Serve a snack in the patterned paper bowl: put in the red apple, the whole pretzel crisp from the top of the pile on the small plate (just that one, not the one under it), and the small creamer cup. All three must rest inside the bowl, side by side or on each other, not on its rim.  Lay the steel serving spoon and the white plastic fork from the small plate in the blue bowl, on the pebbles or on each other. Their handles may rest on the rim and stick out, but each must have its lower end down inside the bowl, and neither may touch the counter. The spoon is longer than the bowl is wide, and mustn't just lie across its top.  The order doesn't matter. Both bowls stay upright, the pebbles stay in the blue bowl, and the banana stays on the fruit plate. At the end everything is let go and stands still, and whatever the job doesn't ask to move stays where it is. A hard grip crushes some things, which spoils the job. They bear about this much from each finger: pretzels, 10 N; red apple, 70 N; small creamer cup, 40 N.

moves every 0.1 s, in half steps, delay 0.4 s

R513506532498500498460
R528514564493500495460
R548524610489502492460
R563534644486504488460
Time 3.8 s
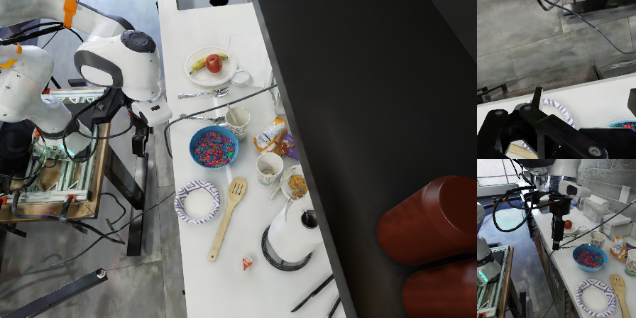C563 R438699362480597484508518598088e340598404

R572538661484504486460
R575542664484506486465
R576542662486506486474
R579540655484506486484
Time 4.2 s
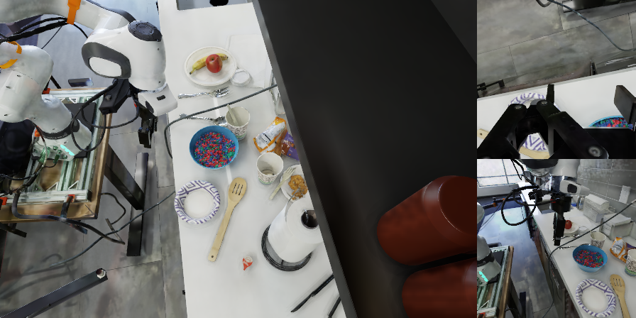C563 R442701371482596480507521597061e341598405

R587542650484506486494
R593546649482506487500
R592576631486506490500
R592604617489504492500
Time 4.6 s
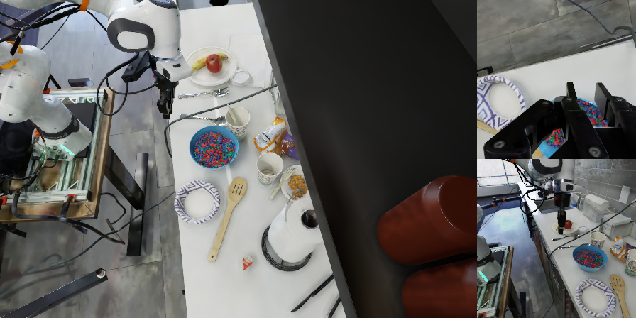C563 R449706395487596473510528596027e346598407

R580622581495504495500
R569628554
R555606530
R546580519
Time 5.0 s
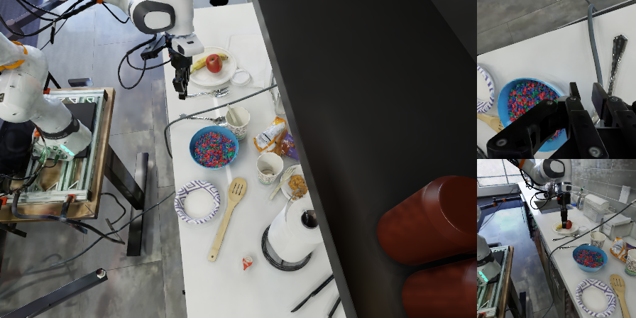C563 R460714420493593465513536592021e361600411

R536544512
R528516508
R523500504
R519494503
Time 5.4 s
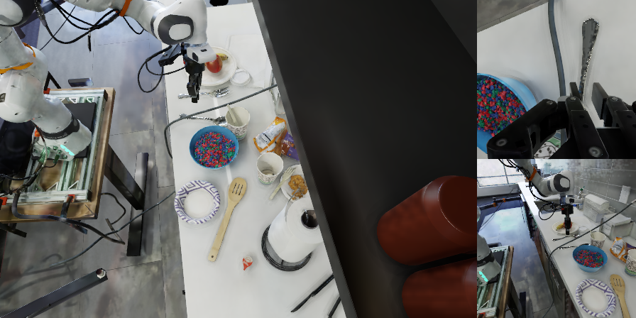C563 R467732429493593464514537592021e378606413

R514494502
R512496500
R510498500
R506500501
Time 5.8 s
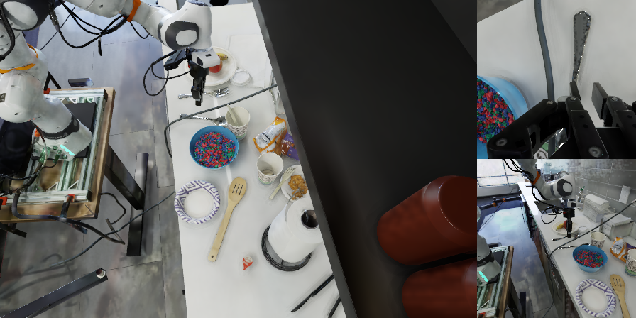C563 R469736430493593464514537592021e383608414

R504502501
hold
hold
hold
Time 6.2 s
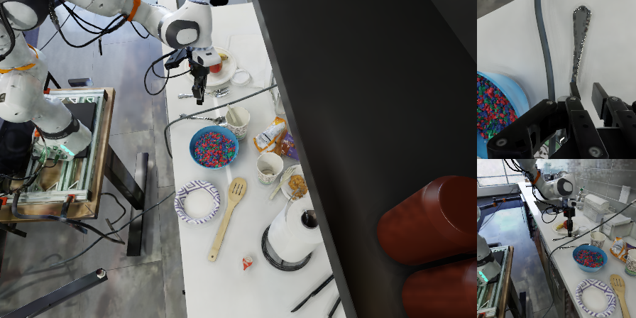C563 R471736430494593463515537592021e383608414

hold
hold
hold
R512518486498504500500
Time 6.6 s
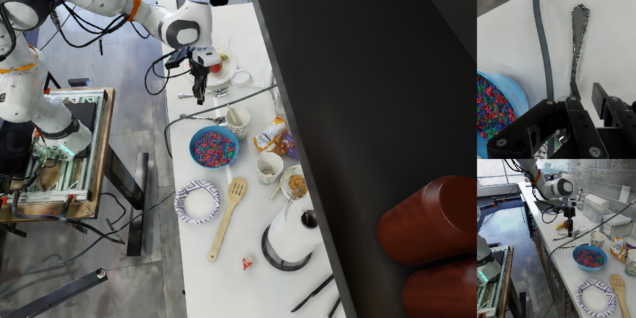C563 R471736430494593463515537592021e384608414

R526538474494506501500
R531558465494508503500
R533572464496508503500
R522568472498506502500
R513558478
R504542485
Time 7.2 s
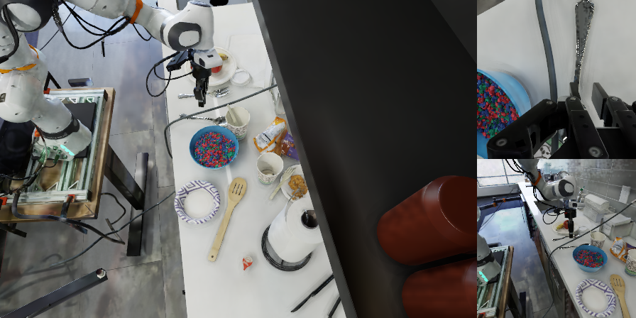C563 R473738428494592462517538591021e386610414

R500528490
R501518492
R499512494
R499508494
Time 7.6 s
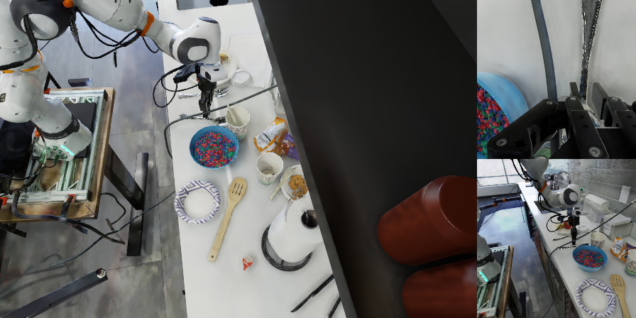C563 R476748423492592461519540590021e393614413

R497506496
R497504496
R497502496
R497502496500500500480
